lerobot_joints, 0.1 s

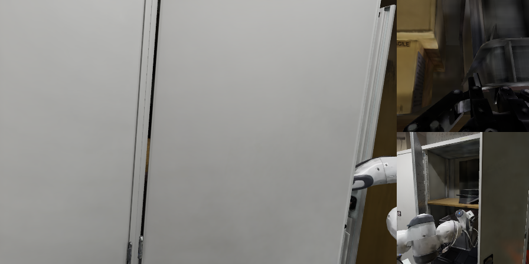R joints 96 -67 -99 -117 -88 164 16, 711 -35 305, 76 34 -55, -42 91 -1, 16. Camera -147 963 652, 81 -58 -9, -57 -81 9
{"j1.pos": 96.5, "j2.pos": -67.3, "j3.pos": -98.9, "j4.pos": -117.5, "j5.pos": -87.9, "j6.pos": 163.9, "j7.pos": 16.4, "grip.pos": 18}

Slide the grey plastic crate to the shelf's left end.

{"j1.pos": 100.5, "j2.pos": -66.2, "j3.pos": -100.3, "j4.pos": -116.4, "j5.pos": -92.2, "j6.pos": 164.1, "j7.pos": 23.5, "grip.pos": 0}
